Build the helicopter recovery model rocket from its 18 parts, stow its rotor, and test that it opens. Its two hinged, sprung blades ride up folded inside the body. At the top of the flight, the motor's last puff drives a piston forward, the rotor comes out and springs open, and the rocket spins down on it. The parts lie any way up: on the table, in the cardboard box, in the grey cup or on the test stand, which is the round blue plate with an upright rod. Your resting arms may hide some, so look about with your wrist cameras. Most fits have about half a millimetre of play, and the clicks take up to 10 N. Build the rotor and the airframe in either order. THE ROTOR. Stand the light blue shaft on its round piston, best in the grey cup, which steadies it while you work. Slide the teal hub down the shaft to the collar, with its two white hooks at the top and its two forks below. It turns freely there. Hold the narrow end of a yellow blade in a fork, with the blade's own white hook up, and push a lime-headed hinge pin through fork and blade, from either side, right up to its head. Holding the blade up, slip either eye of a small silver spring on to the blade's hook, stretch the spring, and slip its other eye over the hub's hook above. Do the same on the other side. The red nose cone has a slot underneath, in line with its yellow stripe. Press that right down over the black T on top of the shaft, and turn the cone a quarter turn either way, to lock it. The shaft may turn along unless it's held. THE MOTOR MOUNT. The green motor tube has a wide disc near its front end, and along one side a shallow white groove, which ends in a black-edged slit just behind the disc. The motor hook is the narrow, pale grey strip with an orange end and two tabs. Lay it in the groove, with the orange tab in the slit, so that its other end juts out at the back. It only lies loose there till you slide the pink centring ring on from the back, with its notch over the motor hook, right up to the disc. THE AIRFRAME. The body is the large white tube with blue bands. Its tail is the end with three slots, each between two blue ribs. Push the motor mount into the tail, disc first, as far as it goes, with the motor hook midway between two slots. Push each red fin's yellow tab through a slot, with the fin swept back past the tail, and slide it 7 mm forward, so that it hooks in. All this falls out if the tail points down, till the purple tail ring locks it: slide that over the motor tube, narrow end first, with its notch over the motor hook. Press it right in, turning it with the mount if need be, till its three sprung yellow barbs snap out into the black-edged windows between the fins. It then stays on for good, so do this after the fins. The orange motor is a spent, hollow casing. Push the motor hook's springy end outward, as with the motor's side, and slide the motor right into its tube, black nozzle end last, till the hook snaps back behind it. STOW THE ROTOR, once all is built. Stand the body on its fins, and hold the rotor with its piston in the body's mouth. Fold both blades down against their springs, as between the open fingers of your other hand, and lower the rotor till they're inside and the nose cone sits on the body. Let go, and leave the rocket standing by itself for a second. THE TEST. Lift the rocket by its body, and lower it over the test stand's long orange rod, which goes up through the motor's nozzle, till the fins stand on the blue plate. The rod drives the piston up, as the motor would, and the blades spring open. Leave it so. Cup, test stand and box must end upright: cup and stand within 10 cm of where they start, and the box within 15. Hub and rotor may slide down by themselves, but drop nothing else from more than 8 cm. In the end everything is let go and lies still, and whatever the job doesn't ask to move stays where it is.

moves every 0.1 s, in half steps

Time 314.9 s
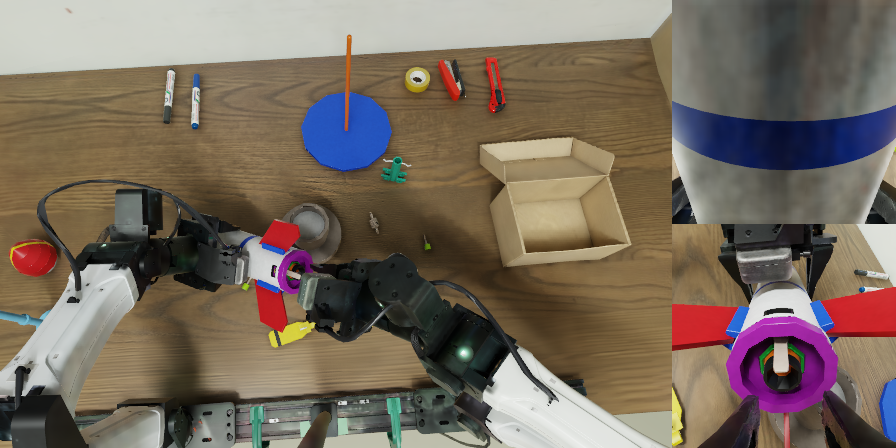C570 R488656288424549543519454587029 L453682308554578531486545412069

R510482509500498502538
R519460519502498504538 L500500500
R539448522496494508536
R547446514489488511519
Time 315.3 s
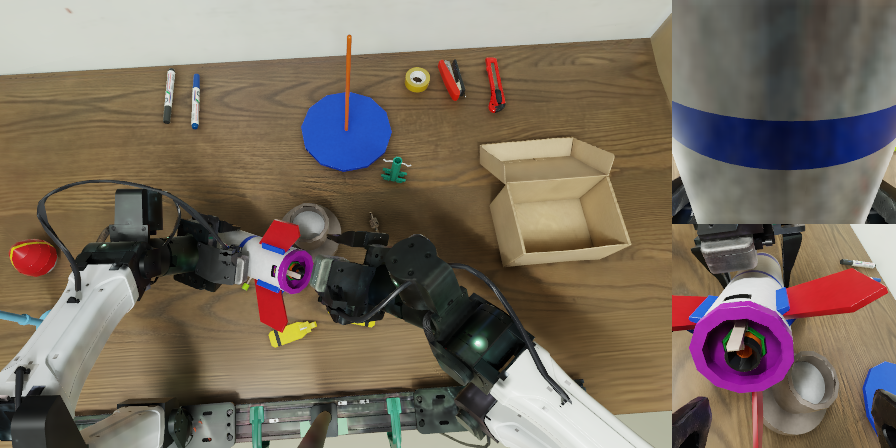C570 R494651293426550545524456587080 L453682308554578531486545412069

R534462502489486511509
R507476490479486515500
R495492488465488514500
R492498494453496514500
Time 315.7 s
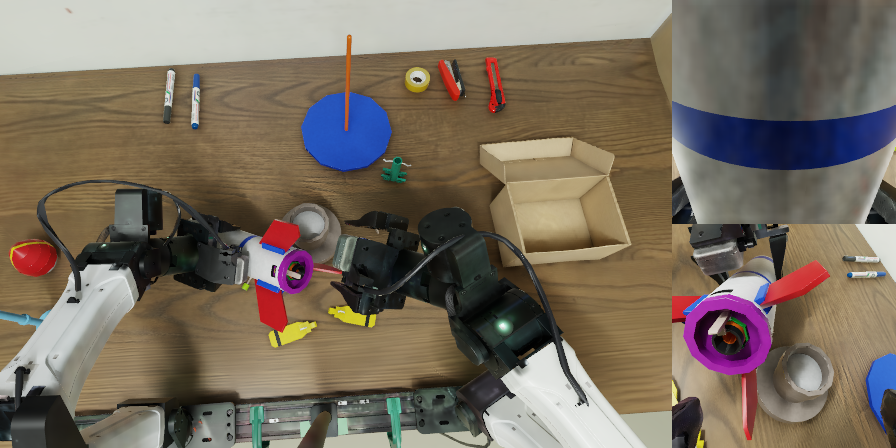C570 R499648295424552539524467591084 L453682308554578531486545412069

R490500495445500515500
R488498495443504517500
R486494499443506517500
R484496499441508515500
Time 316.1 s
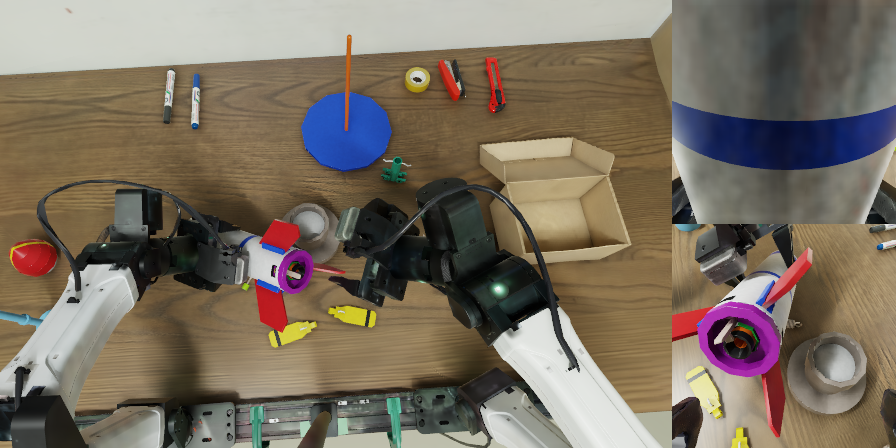C570 R498648296423558527529494596084 L453682308554578531486545412069

R484498499441510515500
R486498501441512515500
R486498501441514513500
R486498503441514513500
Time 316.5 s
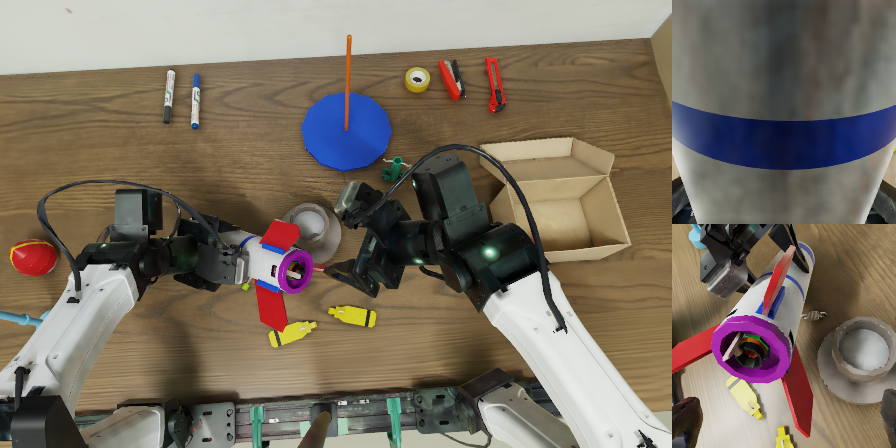C570 R497647298422561516536522591084 L453682308554578531486545412069

R486498503441514513500
R488496505441514513500
R488496505441514513500
R488494507443516513500
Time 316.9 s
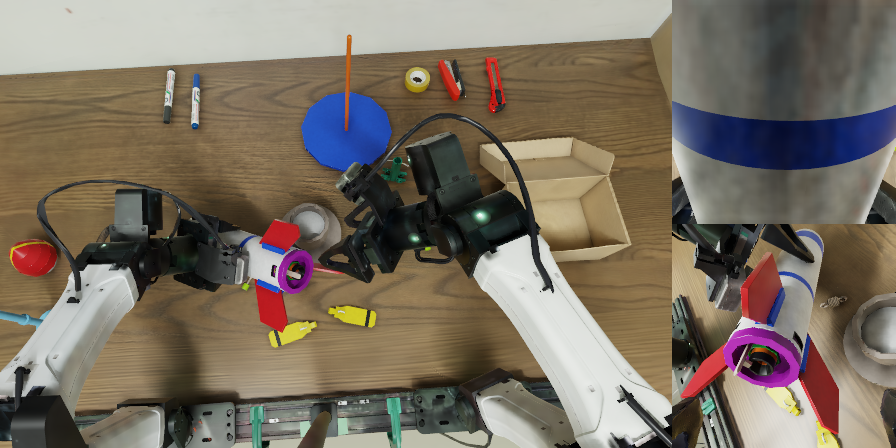C570 R496647300422562506542546578084 L453682308554578531486545412069

R487494509443516511500
R487494509443516511500
R487494511443516511500
R490496505457512510500
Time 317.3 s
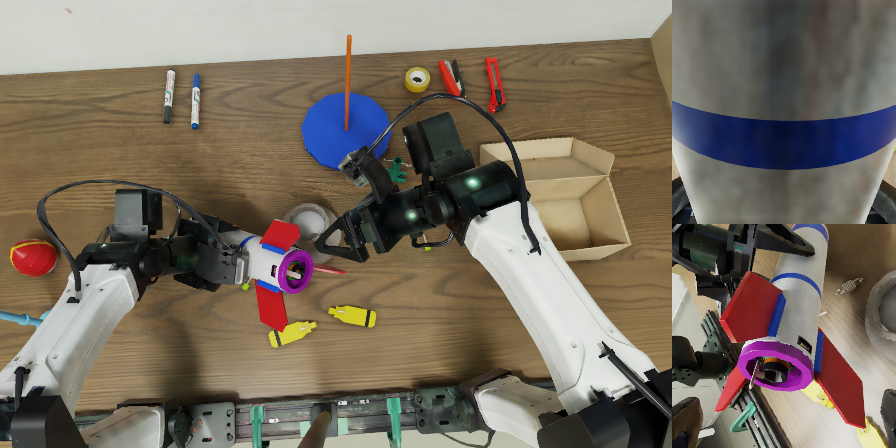C570 R496647303421561497548565560084 L453682308554578531486545412069

R490496505459512510500
R492496508455512510500
R492496508459510510500
R494498504457510510500
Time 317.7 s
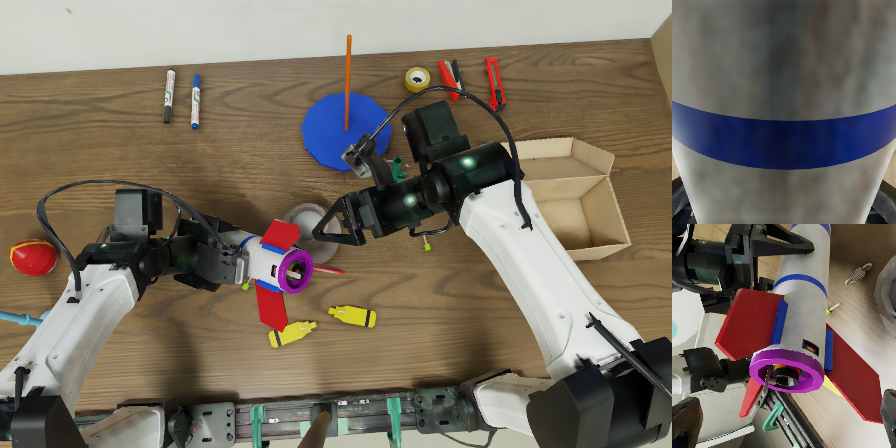C570 R495647305420559492550575544084 L453682308554578531486545412069

R496496498455512510500
R494496500465508510500
R494498500478506509500
R494498498486502507500
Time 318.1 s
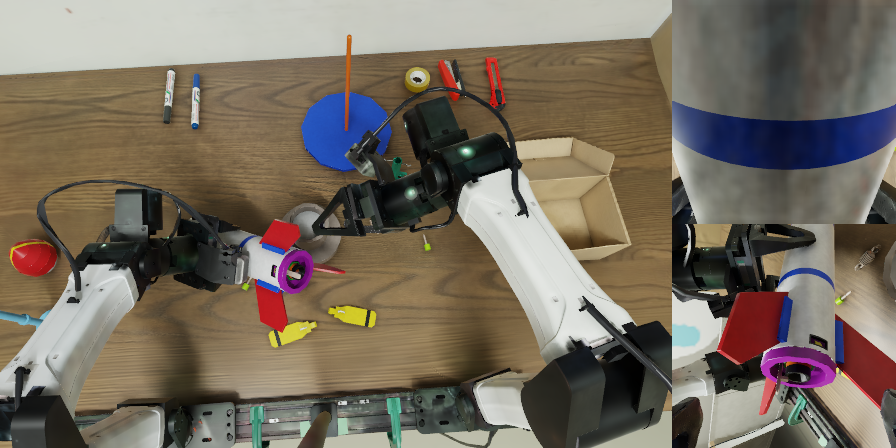C570 R495646305418556488550580532084 L453682308554578531486545412069

R494498498490502507500
R496498498492500508500
R496500498492500506500
R496502500494500506500
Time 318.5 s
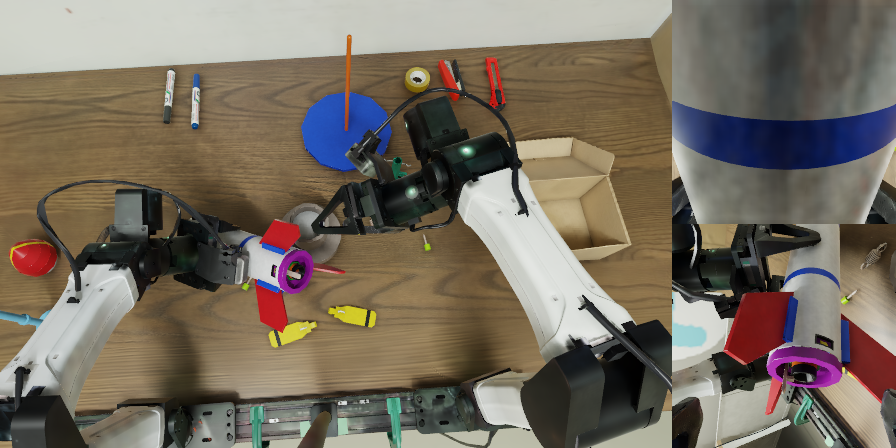C570 R495646305417554487549582530084 L453682308554578531486545412069

R498502498494500504500
R498502498
hold
R500504498
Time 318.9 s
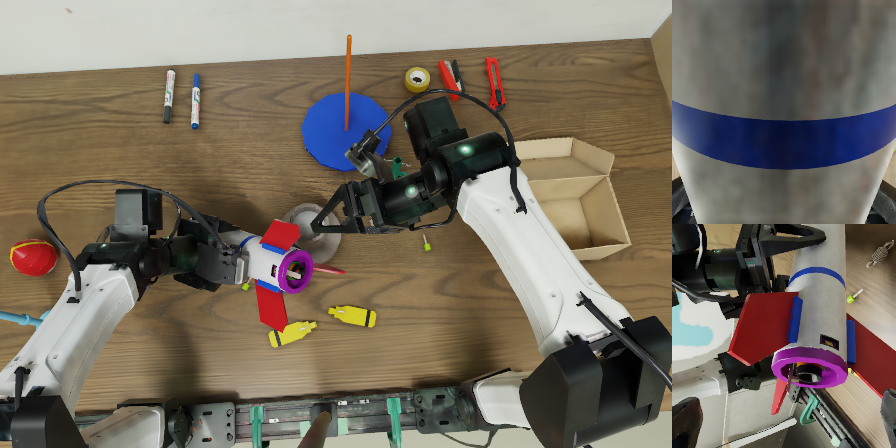C570 R495646305416553486547583529084 L453682308554578531486545412069

R500504500
R500504498
R500504498
R502504498
R500504498
R500504498
R502504498
R502504498
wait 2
R500502506484506499500 L500502500
R497500516470510500500 L500504500
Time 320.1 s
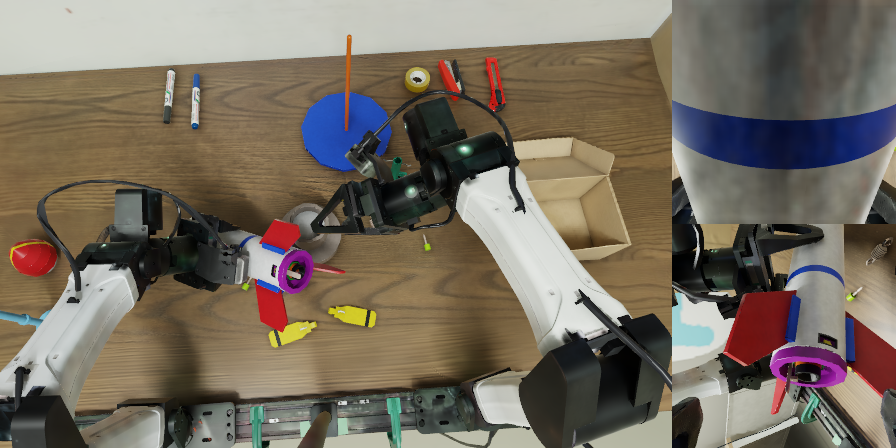C570 R495647305416553484548584524084 L453682308554578532486545412069

R480508509470508500500
R460506502484504503500 L500504498
R464492498494502504500 L492496498500498496490
R477494487490502501500 L486488499504494494490
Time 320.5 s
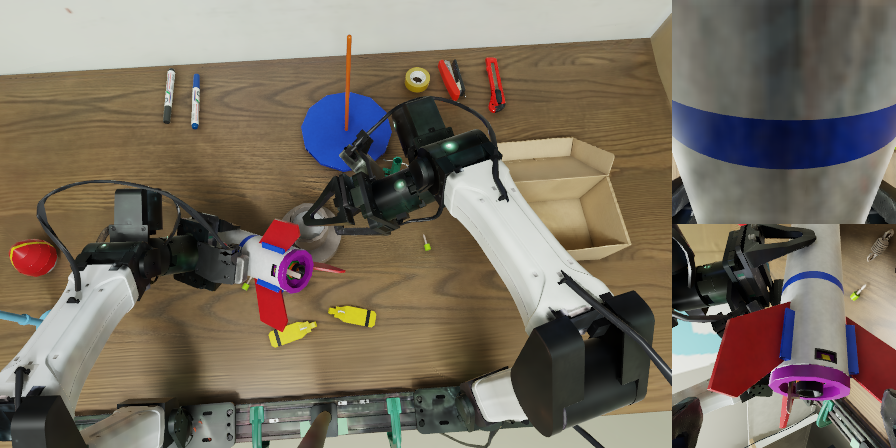C570 R492649307416551483549586515084 L452682308554578532487546412069

R489494489492502500500 L484480497515494489490
R493492490 L482474493523496483490
R493490490 L496470496527500475490
R493490490 L512468501532504470490
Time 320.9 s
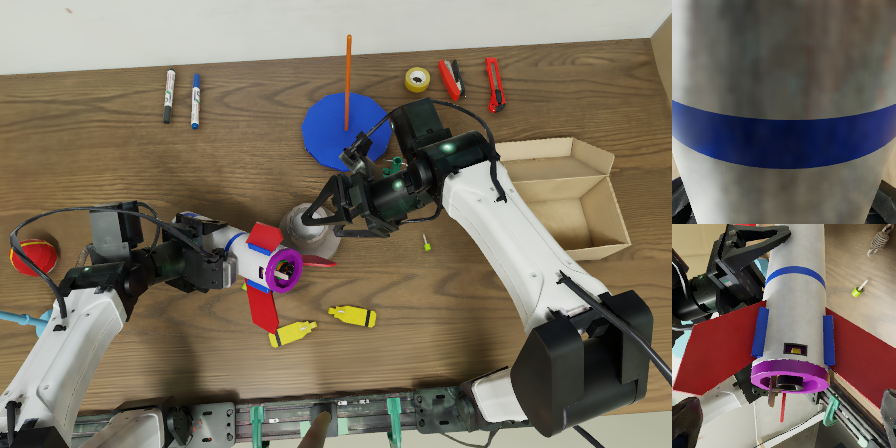C570 R491650307416551483550586511084 L449678309557568546494560420068

R492490492 L526464499534512466490
R496492494 L528464493530514465490
R498492496 L531462488530518467490
R500492498 L531460484532520470490
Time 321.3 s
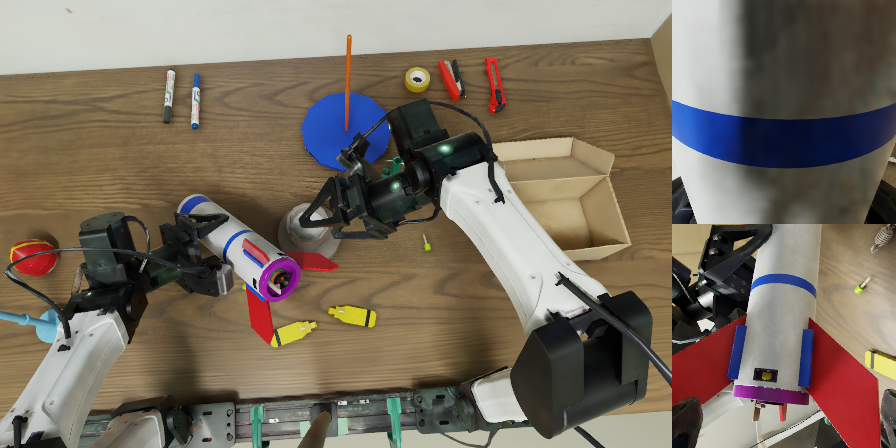C570 R491649306416551482550586511084 L452672310569546556498578437068

R500492498 L541466478528526471490
R500496500 L551474475523530473490
L555474485523530479490
L554476495521528483490
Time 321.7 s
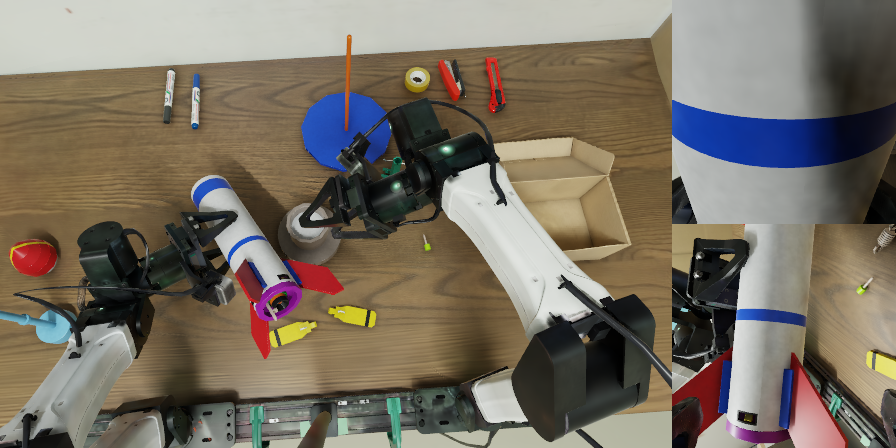C570 R491649306416551482549586512084 L459664310581524554498592461068

L554476511517526489490
L551472525516520493490
L537478528510512495490
L540470534514512495490
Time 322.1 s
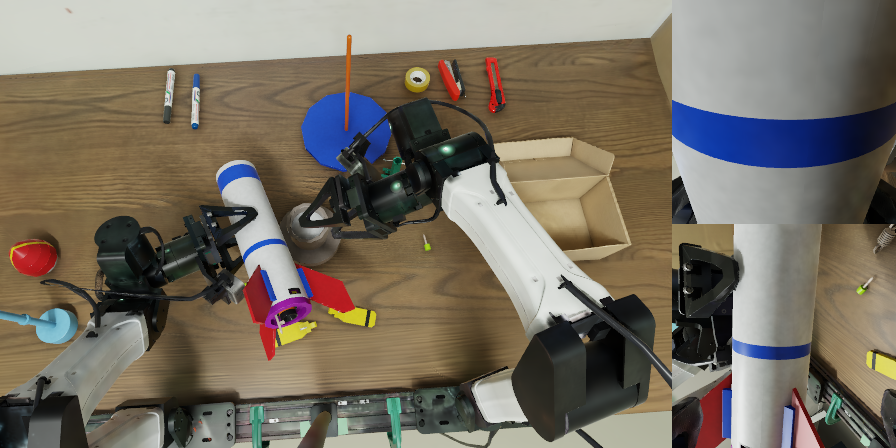C570 R491649306416551482549586512084 L467659310589514544497597476069

L544466538518512495490
L546470536516510495490
L540480530510508495490
L535488526506504494490
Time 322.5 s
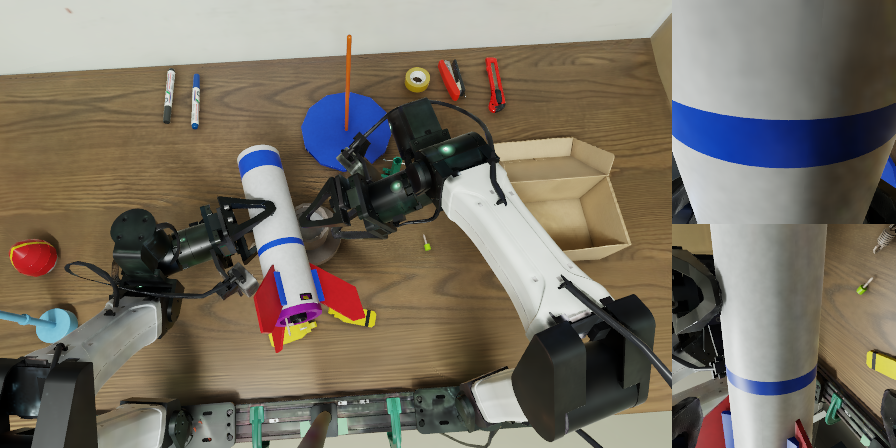C570 R491649306416551482549586512084 L475654311593506535497599490069

L529492526504502494490
L523494527502498496490
L519496529500496496490
L516494531502496496490
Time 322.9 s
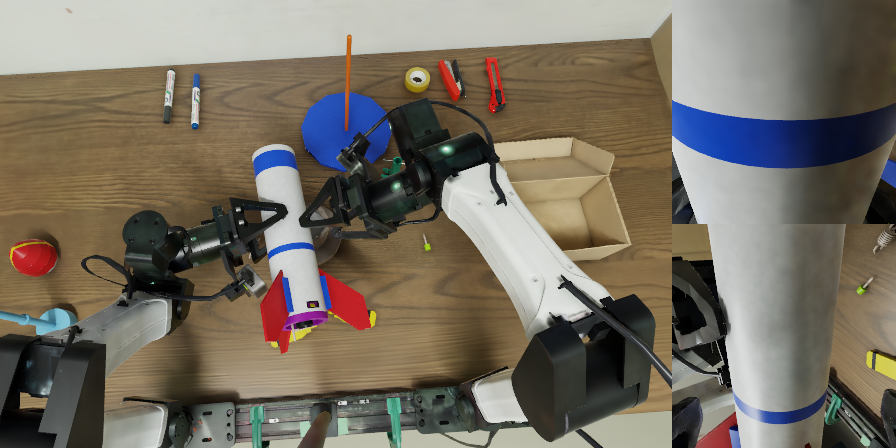C570 R491649306416551482549586512084 L480654310595503530498600496069

L510494533500494496490
R500498502 L510496531500492496490
R500498504 L511492529502492496490
R500498504 L511494529500492498490
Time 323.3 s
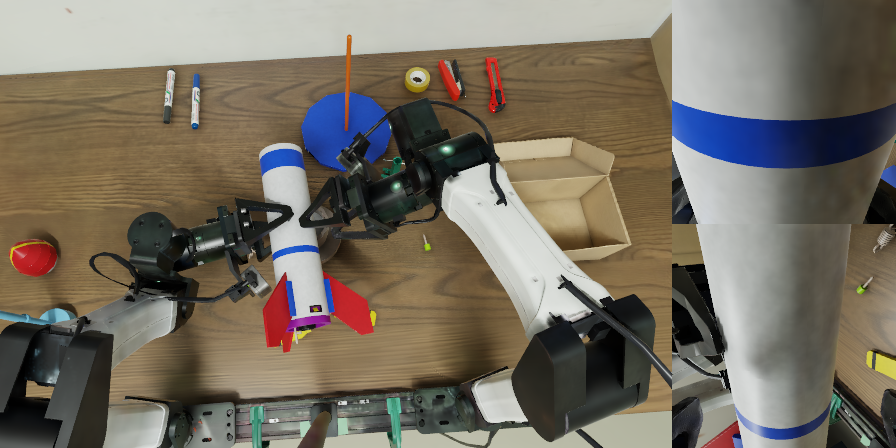C570 R491649306416551482549586512084 L482653309596501527499600500069

R500496506 L504498530498490498490
R500496506 L502498534496488498490
R500496506 L500498534496486498490
R500496506 L500498534496486498490
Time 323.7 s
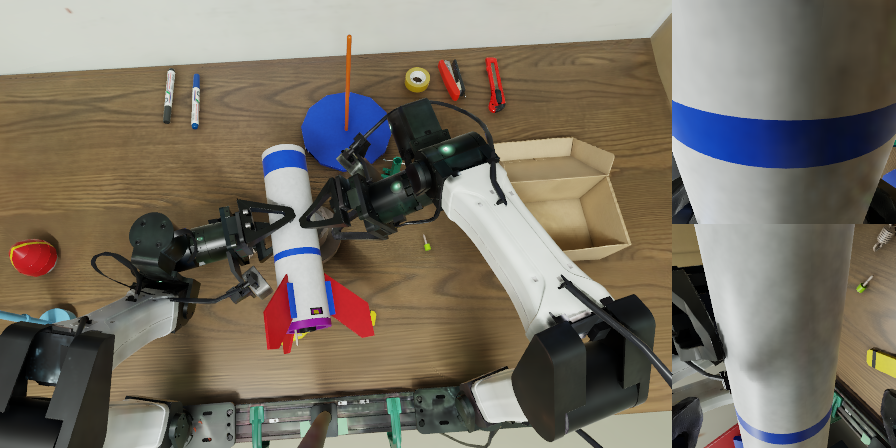C570 R491649306416551482550586512084 L482652309597501526499600500069

R500496506 L498498536496486498490
R500498506 L498498536496486498490
R500500504 L498498532496486498490
R500502504 L497498528498488498490
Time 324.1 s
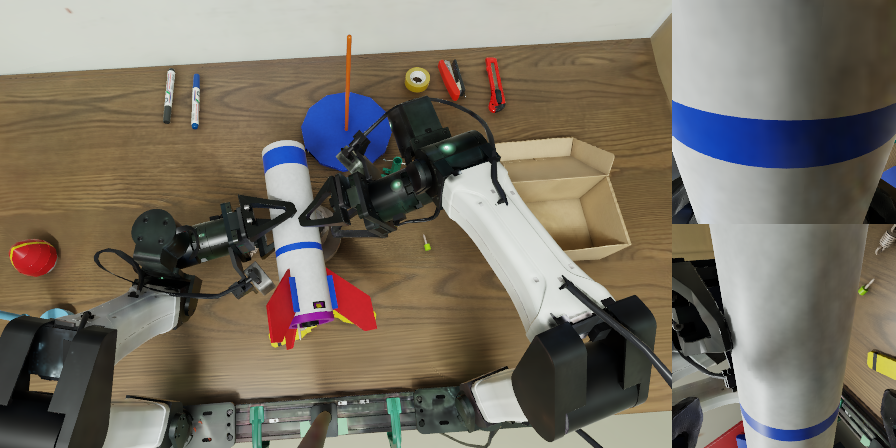C570 R491648306416551482549586513084 L483653311596501528500600499069

R500504504 L497498520498490500490
R500504502 L497500512
R500504502 L498500504
R500504502
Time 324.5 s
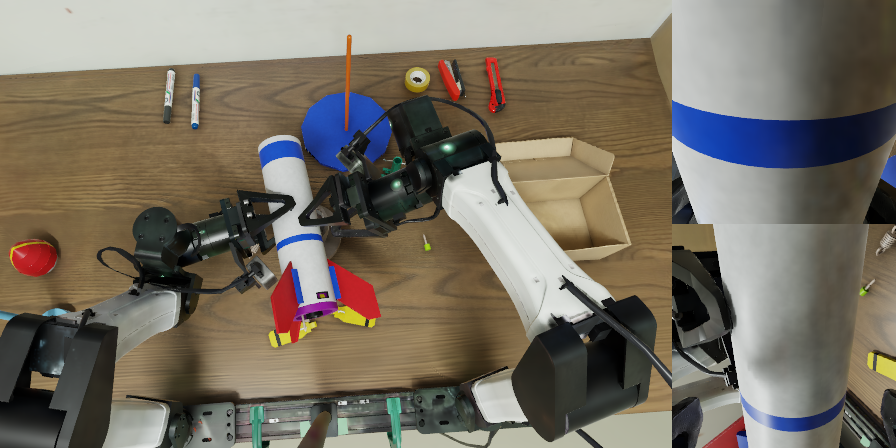C570 R491648306416551482549586513084 L482653313595501532500600498069

R500504502
hold
L500498496
L500496496
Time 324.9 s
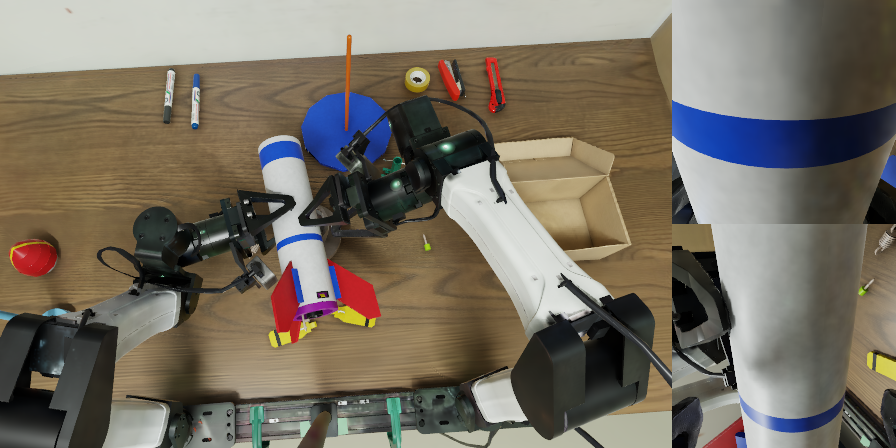C570 R491648306416551482549586512084 L482653313595501532500600497069

L500496496
L500496496
L500494496
L500496498
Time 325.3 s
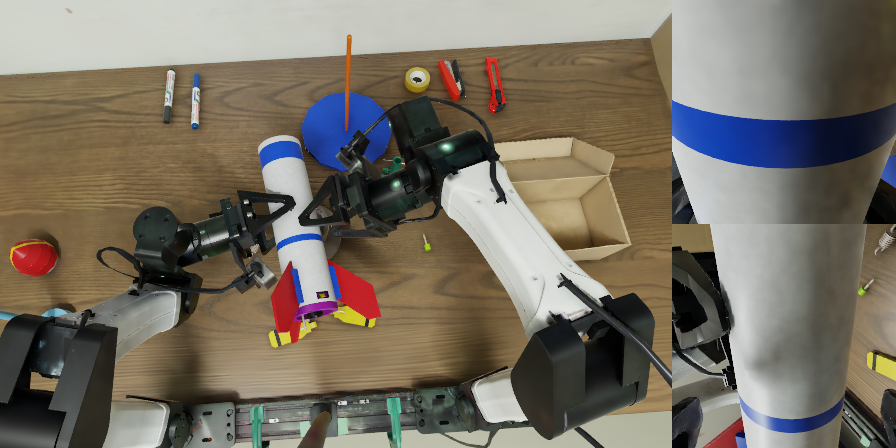C570 R491648306416551482549586512084 L482653313595501532499600498069

hold
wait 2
R494502498
R488504497502500500500
R478514495
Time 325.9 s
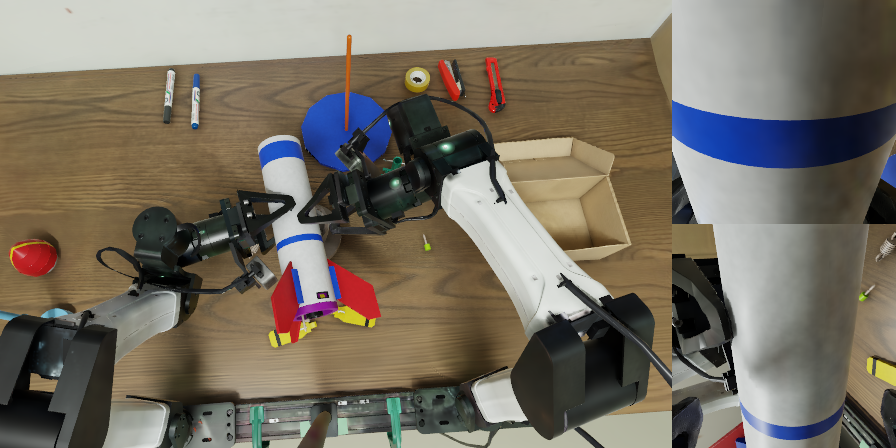C570 R490648308415550484548586515084 L482653313595501532499600498069

R471524488
R477530483492500496500
R481534479488502493500
R483534481490502493500
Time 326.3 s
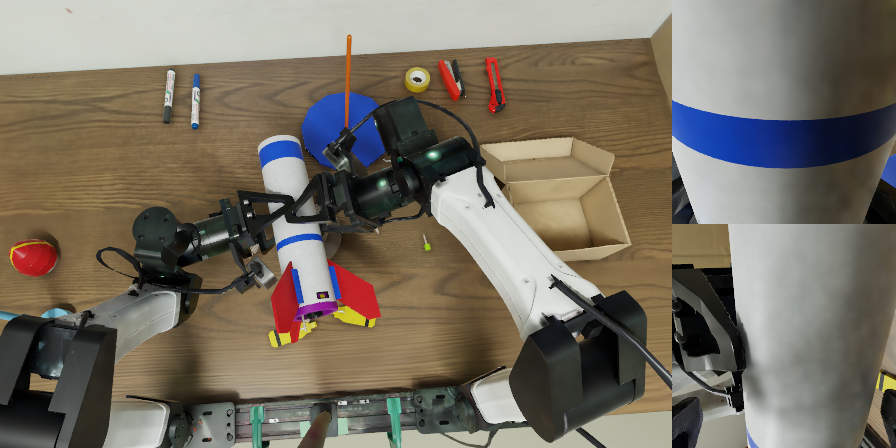C570 R485649308414549484546587517084 L482653313595501532499600498069

R485534479490502493500
R487534479490502493500
R489530479492502494500
R489528479492502494500
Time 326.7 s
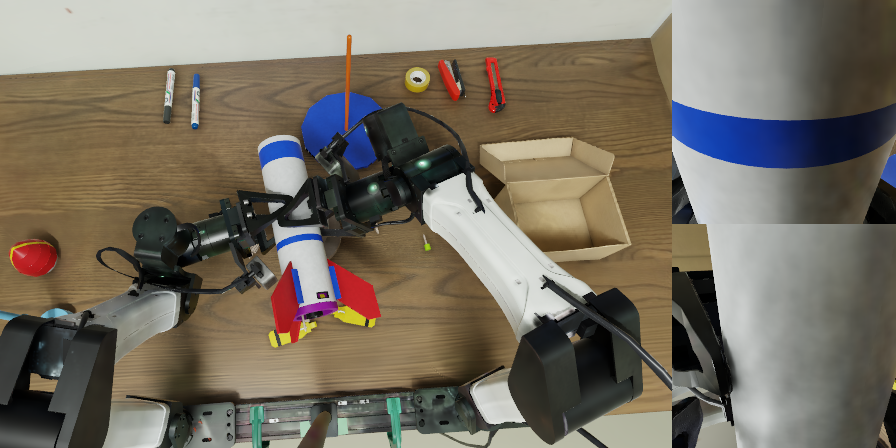C570 R482651307414548484546587516084 L482653313595501532499600498069

R489526479492502494500
R491524480492500494500
R495522482494500494500
R499520484494502494500
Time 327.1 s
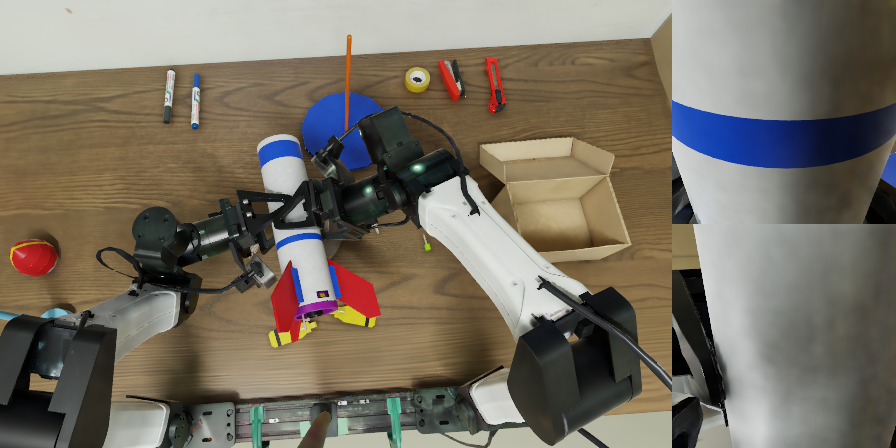C570 R481651306414548483546588514084 L482653314595501532499600498069

R499520486496500494500
R499520486496500494500
R501518486496500496500
R503516490
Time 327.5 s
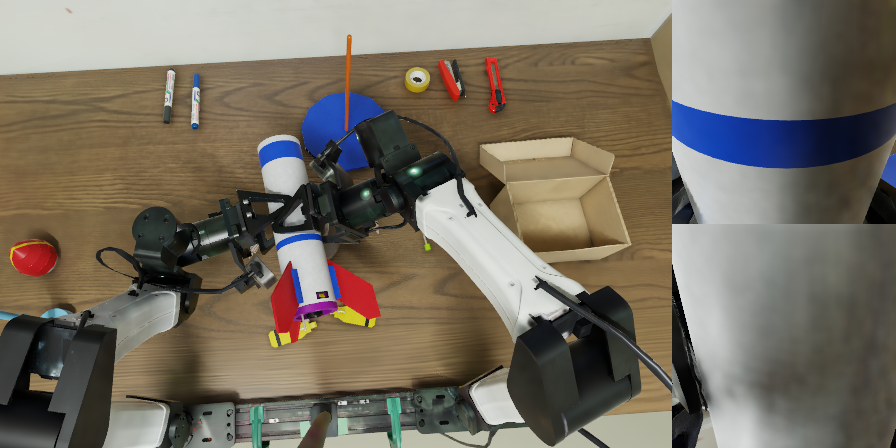C570 R481653305415549482547587513084 L482653313595501532499600498069

R502510494
hold
hold
R500496498
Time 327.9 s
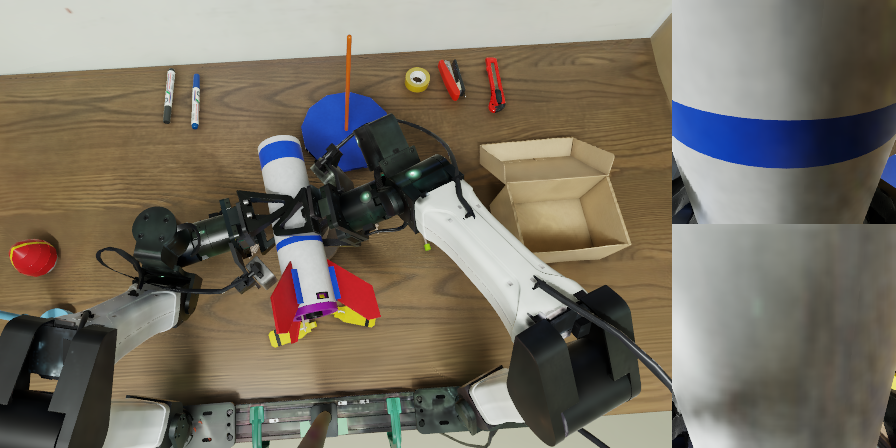C570 R481654305415550482548587512084 L482653313595501532499600498069

R500496498
R500496498
R500496498
R500494500
R500494500
R500494500
R500494500
R500496500
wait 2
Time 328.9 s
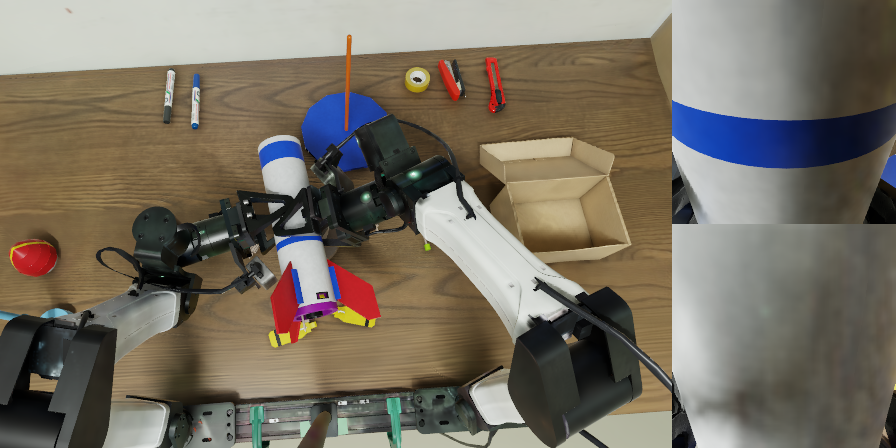C570 R481654305415550482548587512084 L482653313595501532499600498069

R500498500500500500460
R500498500500500500460
R500500500500500498460
R500500500500500498460
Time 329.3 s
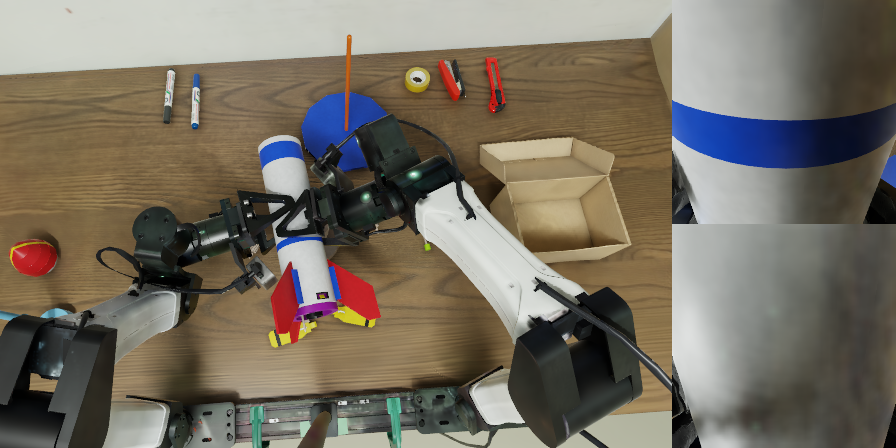C570 R481654305415549482548587512069 L482653313595501532499600498069

R500500500500502498460
hold
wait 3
L500500500500500500515
L500500500500500500515
